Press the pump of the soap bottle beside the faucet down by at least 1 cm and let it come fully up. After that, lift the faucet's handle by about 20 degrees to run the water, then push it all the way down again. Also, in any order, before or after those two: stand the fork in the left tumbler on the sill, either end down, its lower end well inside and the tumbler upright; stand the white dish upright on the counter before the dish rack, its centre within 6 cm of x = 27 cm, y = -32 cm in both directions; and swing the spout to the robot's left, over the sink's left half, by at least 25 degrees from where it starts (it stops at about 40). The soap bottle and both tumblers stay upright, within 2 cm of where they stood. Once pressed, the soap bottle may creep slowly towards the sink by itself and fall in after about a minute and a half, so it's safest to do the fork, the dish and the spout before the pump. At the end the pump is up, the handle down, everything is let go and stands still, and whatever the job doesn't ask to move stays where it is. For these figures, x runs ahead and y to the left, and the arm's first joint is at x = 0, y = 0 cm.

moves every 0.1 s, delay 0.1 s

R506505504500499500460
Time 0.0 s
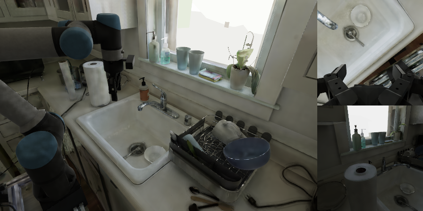C534 R456597410496600501504501400085

R512509508500497499460
R524519516500494499460
R531526521500492498465
R539534526500490499481
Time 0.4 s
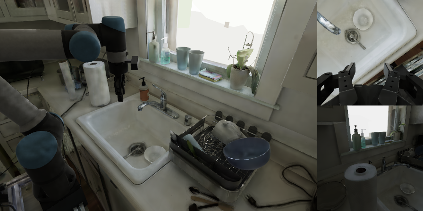C534 R464603415498600501510501401044

R541536528500489498491
R543538529500489498500
R543537529500489498500
R544537529500489498500
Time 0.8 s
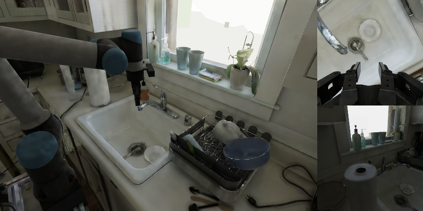C534 R480616426501600502523501403034

R544537529500489498500
R544537529500489498500
R543536529500489498500
R522534525500491499500
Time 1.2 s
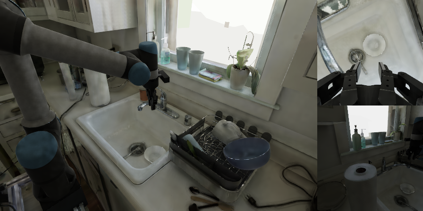C534 R497629437504600502537501407034

R501532521500493499500
R478523515499496500500
R470517513499497500500
R464509513
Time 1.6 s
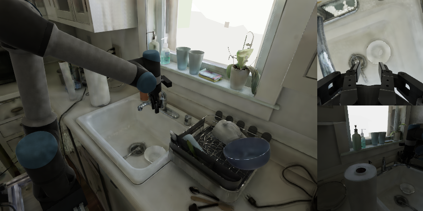C534 R493637443505600502542500409034

R463505515500498500500
R463502518
R464501519500497500500
R467501521
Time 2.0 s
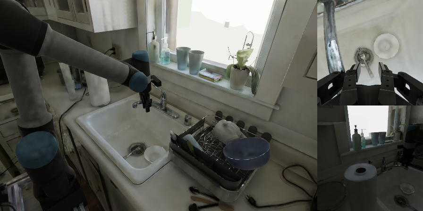C534 R481638449505600502544500410034

R469501522
R473501523500499501500
R476501522
R479501521500498500500
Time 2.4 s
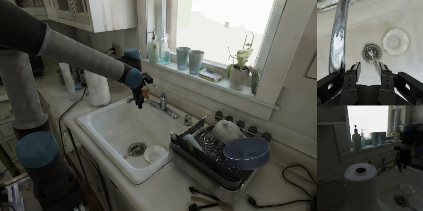C534 R471638458505600503546500411034

R479502521
R487502513
R494502505
R499502499
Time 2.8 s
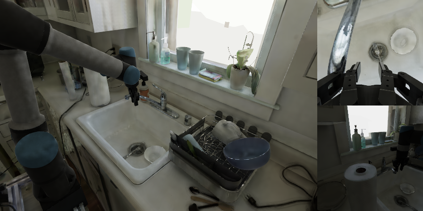C534 R466638463505600503547500412034

R499502499
R499502499
hold
R502507491498498500500
R504512482497496499500
R509522467496493498500
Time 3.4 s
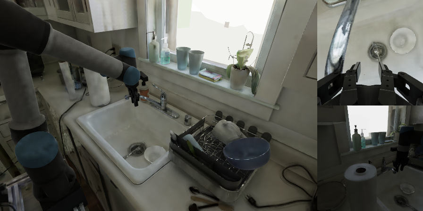C534 R467640460505600501549498413034

R512527458495491497500
R515534454494489496500
R515536456494489496500
R514544464494489496500
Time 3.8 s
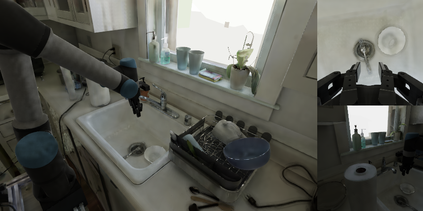C534 R472652445510599495560490420034

R513550471493488496500
R511557485493488496500
R510559493493489496500
R508560501494489496500
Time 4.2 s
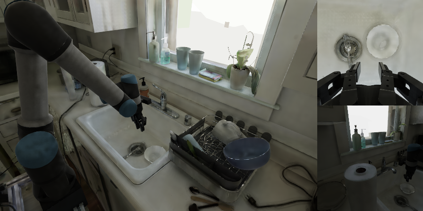C534 R476669438516598490569482430034

R506560503494489496500
R505558505494489497500
R505556505494490497500
R505544505495492498500
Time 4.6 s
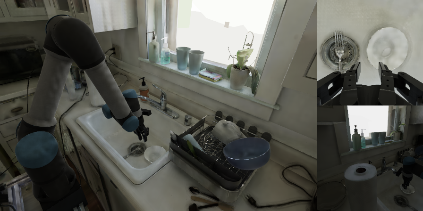C534 R479693439523596484577473443034

R504534504496494498500
R502517502498497499500
R501507501
hold
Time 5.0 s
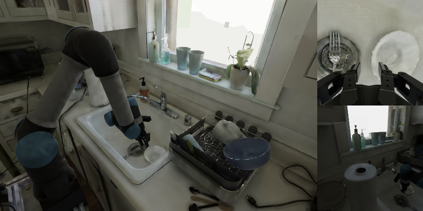C534 R479702440525595482580469448034

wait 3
R504507499498500496500
R509514497496500493500
R511519495494500491500
R510518495494500491500
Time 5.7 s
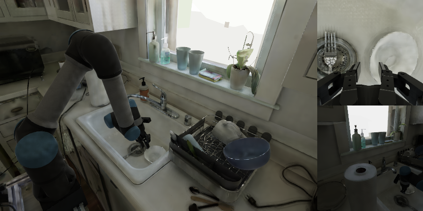C534 R482705439532592478577462449034

R508517495495500492500
R507517495495500492500
R504510497497500495500
R501505499
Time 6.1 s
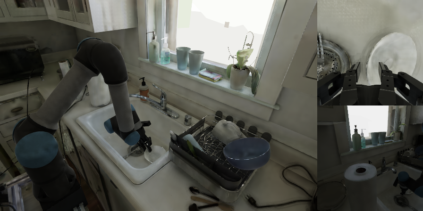C534 R485711437541587473573451452034

hold
hold
R500500500500500500466
R500500500500500500466
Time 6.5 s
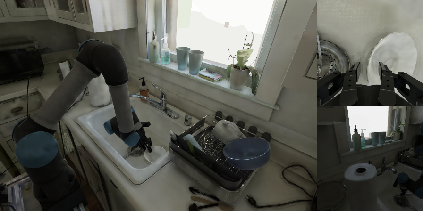C534 R485711437541587473573451452033

R500499500500500500467
R500499500500500500482
R500499500500500501494
R499499500500500501494
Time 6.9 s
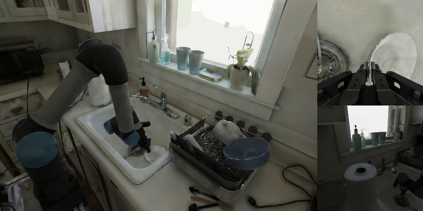C534 R485711437541587473573451452006

R499500500500500501494
hold
R501487496500501500494
R501474492500503500494
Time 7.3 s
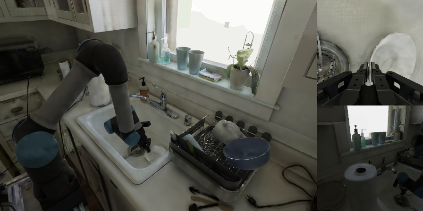C534 R485710437540587473573451452006

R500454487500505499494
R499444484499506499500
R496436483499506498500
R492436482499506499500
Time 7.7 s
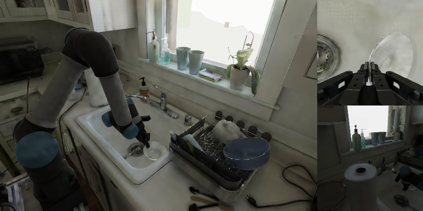C534 R484691432539587469569450448001

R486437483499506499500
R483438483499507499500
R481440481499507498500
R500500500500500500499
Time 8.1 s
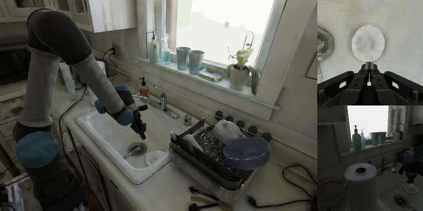C534 R478669426538586465564449443001

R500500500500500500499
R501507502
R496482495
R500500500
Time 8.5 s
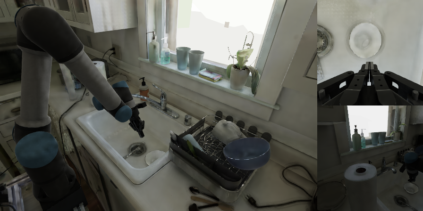C534 R478669426538586465564449443001

hold
hold
R505510505502501502533
R510520511504501503533
R513539515506502506533
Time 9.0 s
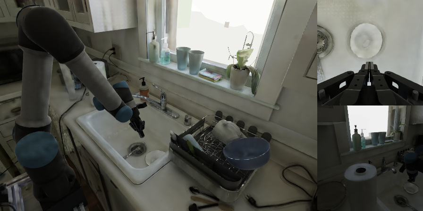C534 R480672428536587467565451441014

R512549514507503507520
R510557512508504509507
R508557510508504508500
R506547507506503507500
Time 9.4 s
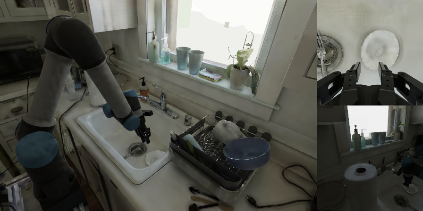C534 R483691433526593474566463435034

R505537505505502505500
R503518502503501503500
R501508500
hold
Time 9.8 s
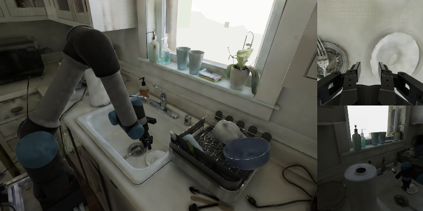C534 R484700435521595478567469432034

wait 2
R503510497496500496490
R506518494491500492490
R508524491488500489490
R509523490489500490500
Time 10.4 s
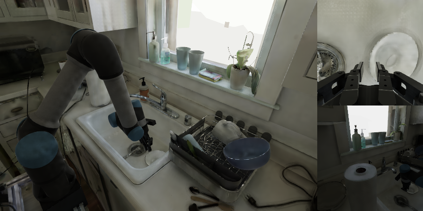C534 R486704433527592472564461434024

R508521491490500491500
R508519492491500491500
R504511496494500494500
R502505498498500498500
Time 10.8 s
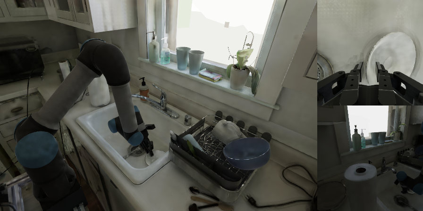C534 R489712429539583460558445440024

hold
hold
R500500501500500500476
R500499501500500500476
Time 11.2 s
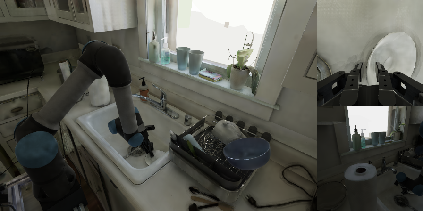C534 R489712429538584460558445440023

R500499501500500500478
R500498500500500500493
R499499500500500500494
R499499500500500500494
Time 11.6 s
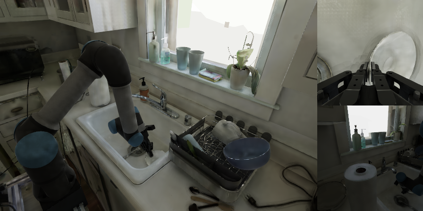C534 R489711429538583460558445440006

R499500500500500500494
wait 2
R498487499
R497473498
R495458496501502500495
R494452495
R492447494501503500495
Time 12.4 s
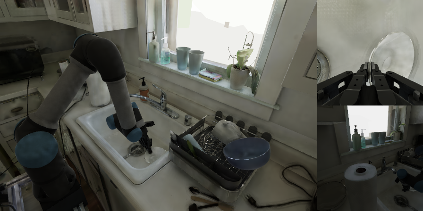C534 R487699428537584460558445439005

R491445493500503500495
R488442491501503500495
R485440490501503500495
R483438489501503500495
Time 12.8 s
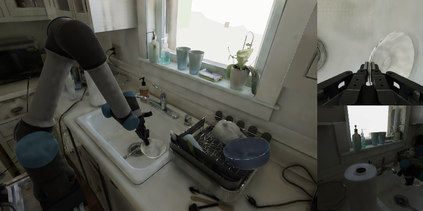C534 R483678425535584459556446437005

R483438488500504500495
R484442478500504500495
R485446468501504500495
R490461453500504500495
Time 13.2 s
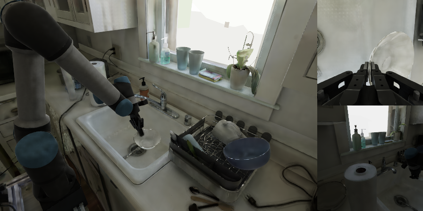C534 R477657417533584458553446434005

R494472444500505499495
R498487436499505499495
R500492434499505499496
R505498434498504499496
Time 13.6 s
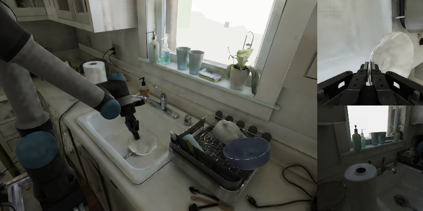C534 R475650396531584456549446431005

R509498434498504499496
R519501437499503499496
R526503439
R535506444
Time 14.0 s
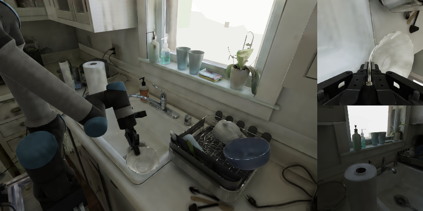C534 R480650375530583453545444430005

R539507447
R535516459
R528524468
R515529483
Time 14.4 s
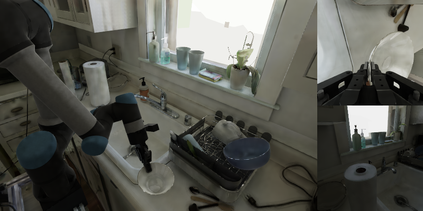C534 R493655357530583453545444430005

R508528491
R502518498
R501508499
hold
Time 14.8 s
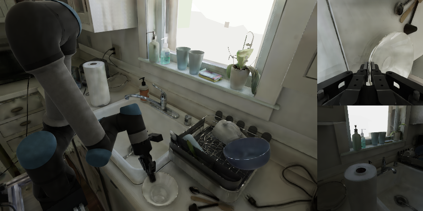C534 R495662355530583453545444430005

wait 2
R500501499
R500502499
R500502499
R500502499
R500503499
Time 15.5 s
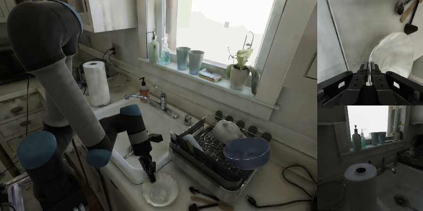C534 R495663355530583453545444430005

R500503500
R500503500
R499503500
R500503499
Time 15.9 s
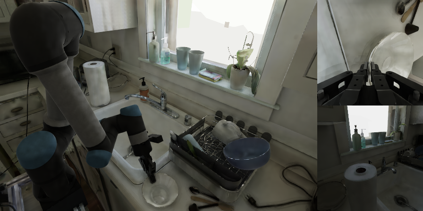C534 R495664355530583453545444430005

R500503500
R500502500
R500502500
R500502499
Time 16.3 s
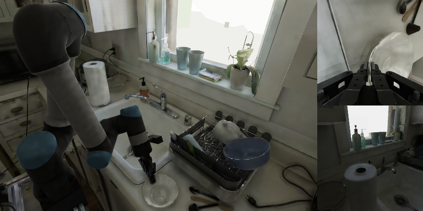C534 R495664355530583453545444430005

R500503500
R500500500
hold
hold
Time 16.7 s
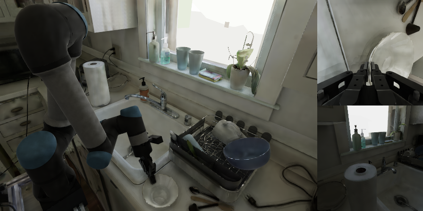C534 R496664355530583453545444430005

hold
hold
R500500500500500500516
R500500500500500500516
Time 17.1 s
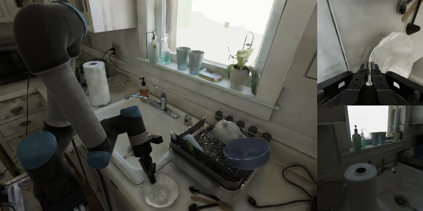C534 R495664355530583453545444430005

R500499500500500500516
R500499501500500500506
R497490506
R494481511
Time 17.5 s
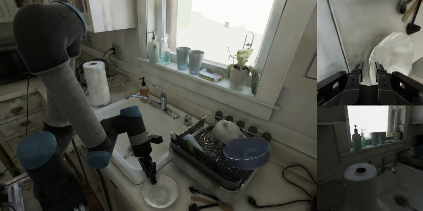C534 R495664355530583453545445430021

R489472522501499501500
R487471531501499503500
R486480546503498507500
R487490555504497511500
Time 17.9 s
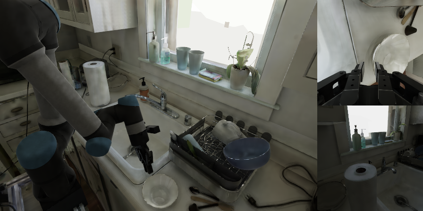C534 R490655366526585455549448430021

R486501561505496513500
R486503561504495513500
R484511559504495513500
R483516557504496513500
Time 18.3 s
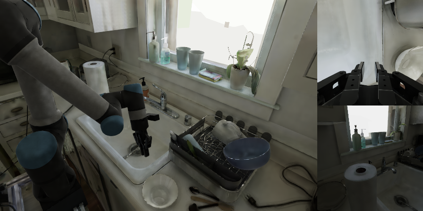C534 R485656388514591461561461431021

R481526553504497512500
R481531551504497511500
R480536548504497510500
R481536548504497510500
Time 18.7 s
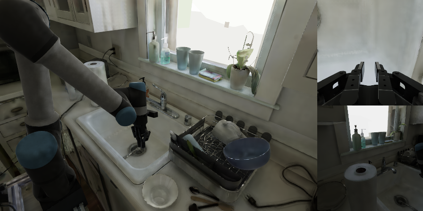C534 R479665404503594465567473431021

R480537547504497510500
R480537547503496511500
R480540544503497510500
R481541543503497509500
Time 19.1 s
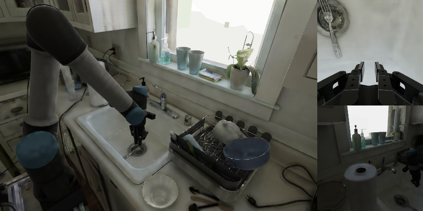C534 R471681424490595470574486434021

R481545539503498508500
R482547537502497508500
R483551531502498506500
R484552528502498505500
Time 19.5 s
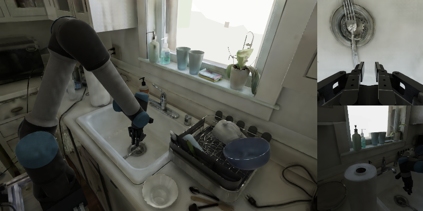C534 R464698437482594472576496436021

R487544521502499504500
R490535516501499503500
R494518508
R497508504
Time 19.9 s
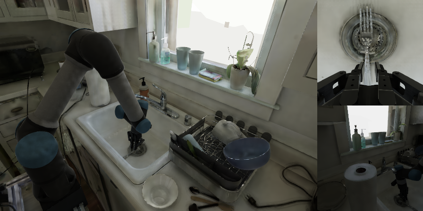C534 R461710443479594474577500436021

hold
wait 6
R498506500
R497512500500500501500
R498515500
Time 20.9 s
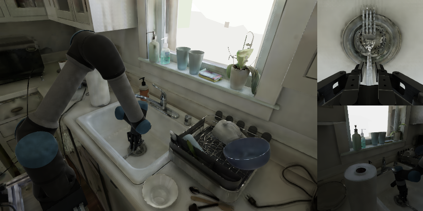C534 R460713443478594474577500436021

R499513501
R500509500
R500506500
R501503500
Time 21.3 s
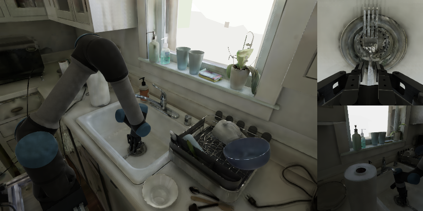C534 R459717443478594474577500436021

hold
hold
hold
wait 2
R500500499500500500479
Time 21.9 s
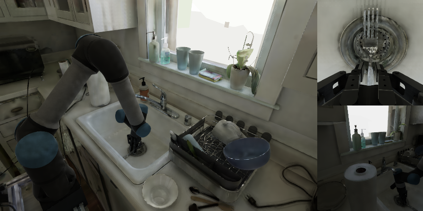C534 R460717444478594474577500436021

R500499499500500500479
R500499500500500500480
R500498500500500500489
R501498500500500500489
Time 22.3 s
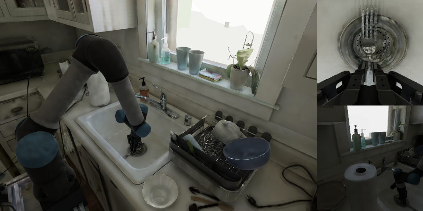C534 R460717443478594474577500436011

R500498500500500500489
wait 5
R503489497
R505478495
R509459491
R511449489
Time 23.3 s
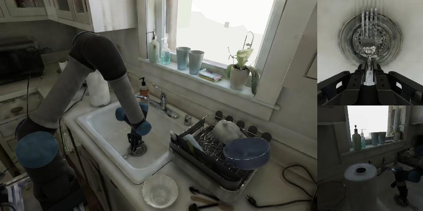C534 R461710442478594474577501436011

R513440487
R513439487501500499490
R512438488503500497490
R511438489504500496490
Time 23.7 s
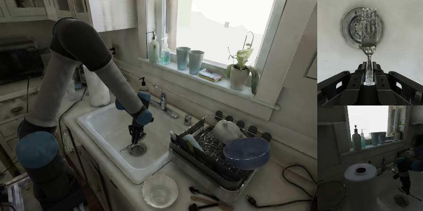C534 R465687438479595475577501436011

R509438492506501494490
R508438493507501493490
R507437494509501492490
R507437494509501492490
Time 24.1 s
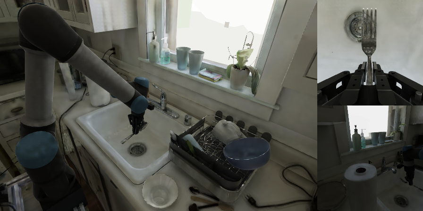C534 R468665435487598484577500436011

R506437494509501491490
R506438495509501491490
R506438495509501491490
R507438495509501492490
